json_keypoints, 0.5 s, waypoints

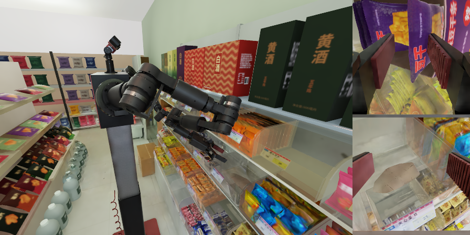R 460 -389 222, 75 -44 -49, -51 -86 0, 79. L 542 283 127, 72 35 -60, -54 -25 -80, 38. Camera -44 -915 700, 35 87 -34, 93 -38 0
{"right": {"points": [370.6, -335.6, 280.7, 485.8, -346.2, 221.7, 435.1, -431.6, 221.6]}, "left": {"points": [455.1, 241.9, 199.1, 525.8, 276.1, 103.9, 557.5, 290.7, 150.4]}}

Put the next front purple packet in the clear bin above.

{"right": {"points": [370.6, -335.6, 280.6, 486.0, -345.6, 221.6, 434.9, -432.0, 221.6]}, "left": {"points": [438.8, 233.7, 201.7, 504.6, 264.9, 102.2, 538.1, 280.5, 145.4]}}
